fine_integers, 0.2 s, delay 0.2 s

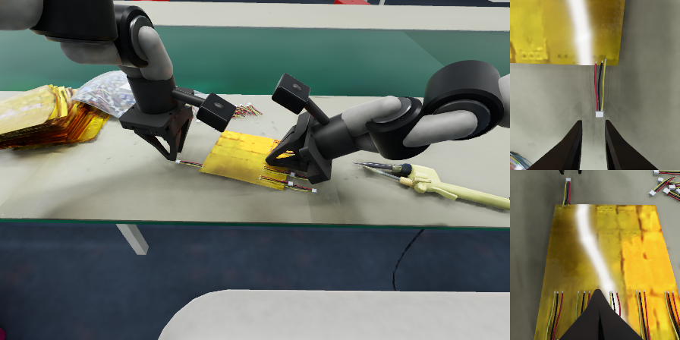R 366 27 14, 21 76 -62, 97 -26 0, 0. L 379 194 21, 0 0 -100, -97 24 0, 19. Base. Camera 62 59 302, 70 0 -72, 1 -100 1
36622,2734,1437,-19278,-14804,-9421,0,37861,19408,2128,-19315,24768,-65,1863,0,0,0

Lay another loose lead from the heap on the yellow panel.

36647,2720,1447,-19278,-14805,-9423,0,42248,17328,3870,-19232,24676,-227,1050,-10,1,2
